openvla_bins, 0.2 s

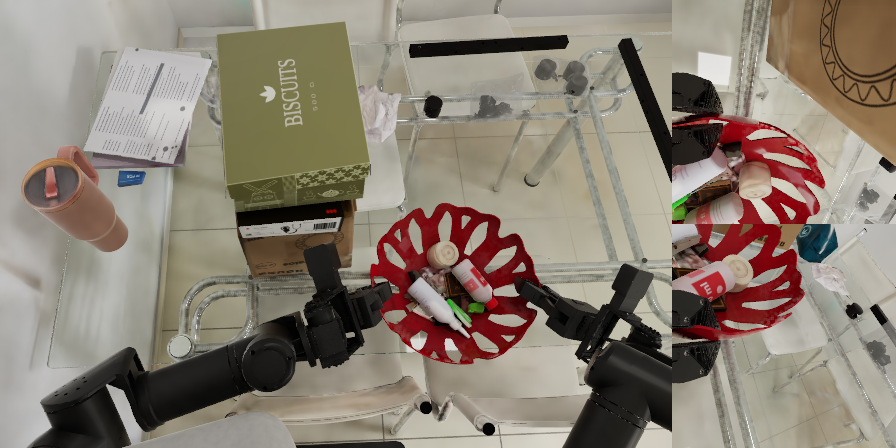R 358 111 1012, -36 -37 85, 86 21 46, 6. L 86 121 1006, 40 -19 90, 86 -25 -44, 6. Camera 1053, 0 -40 -92

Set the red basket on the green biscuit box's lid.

132 123 116 128 128 128 0 131 124 116 128 128 128 0
